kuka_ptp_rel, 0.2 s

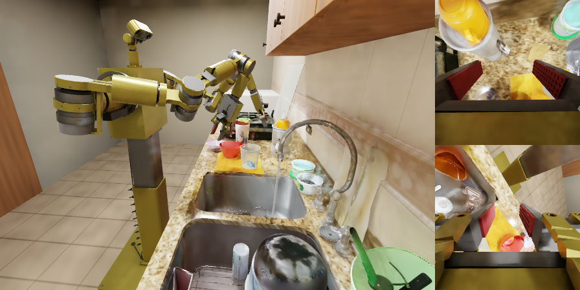R joints -12 114 -149 43 83 -106 13, 373 -4 456, -40 18 -90, -71 56 43, 42. L joints -152 -89 140 -82 -27 109 -43, 640 274 450, 41 8 -91, -9 -99 -13, 81. Camera 475 -983 763, -9 93 -34, 100 10 0

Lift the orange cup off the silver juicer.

R: GRIP(42.5)
L: PTP_REL {A1 -0.47, A2 -0.06, A3 -1.91, A4 6.28, A5 8.44, A6 -6.47, A7 -8.50}
L: GRIP(83.0)
